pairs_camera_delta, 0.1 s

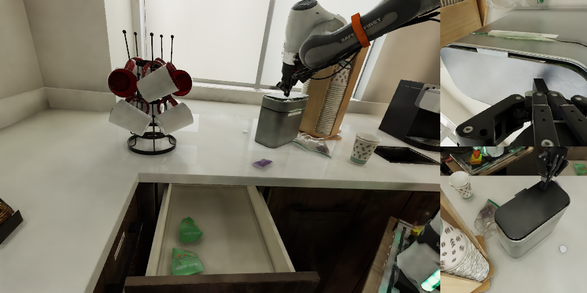R 282 -225 896, 12 54 83, -77 58 -27, 0. Camera 394, 11 -90 -43

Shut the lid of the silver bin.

position x=-8 y=+9 z=+5 rotation rx=+1.3 ry=-1.1 rz=+1.5 grip=-1
